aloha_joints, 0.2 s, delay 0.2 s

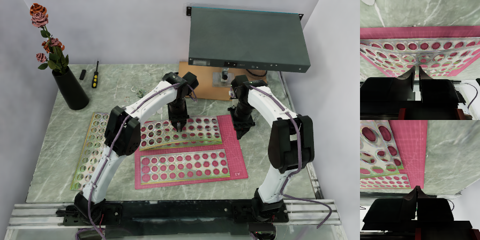R joints 10 103 79 -67 0 5, 283 -251 86, -2 -1 -100, 9 -100 0, 0. L joints -40 139 130 -79 1 -45, 331 -12 65, 2 -5 -100, 8 -100 5, 9. Camera -170 6 949, 52 -2 -85, -2 -100 1
[-0.702, 2.429, 2.275, -1.378, 0.024, -0.788, 0.11, 0.182, 1.799, 1.372, -1.167, -0.001, 0.086, 0.00]

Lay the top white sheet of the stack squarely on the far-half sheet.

[-0.708, 2.432, 2.301, -1.379, 0.009, -0.794, 0.00, 0.182, 1.799, 1.372, -1.167, -0.001, 0.086, 0.00]
